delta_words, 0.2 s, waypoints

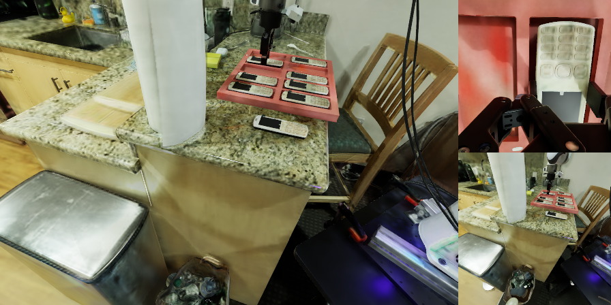R 154 303 878, 1 100 -1, -29 -1 -96, 55. Camera 335, 4 66 75, 100 -6 0

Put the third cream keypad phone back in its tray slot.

R up 8 near 2 tipaway 1 tipleft 1 open 32
